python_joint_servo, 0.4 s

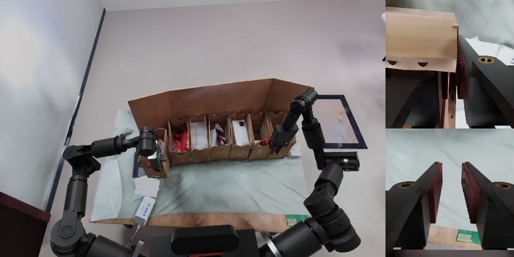R joints -62 46 114 -109 70 142 34, 429 -412 226, -3 0 -100, 8 -100 0, 20. L joints 9 61 -30 -97 -86 100 3, 397 188 172, -1 1 -100, -100 2 1, 5. Camera -102 14 1300, 55 -1 -84, -6 -100 -3
right.servo_j([-1.078, 0.808, 1.995, -1.895, 1.217, 2.471, 0.591])
right.gripper.move(0.020)
left.servo_j([0.153, 1.066, -0.531, -1.700, -1.497, 1.753, 0.044])
left.gripper.move(0.005)

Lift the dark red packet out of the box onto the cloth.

right.servo_j([-1.060, 0.758, 1.912, -1.907, 1.311, 2.397, 0.638])
right.gripper.move(0.022)
left.servo_j([0.159, 1.067, -0.537, -1.771, -1.506, 1.762, -0.036])
left.gripper.move(0.000)
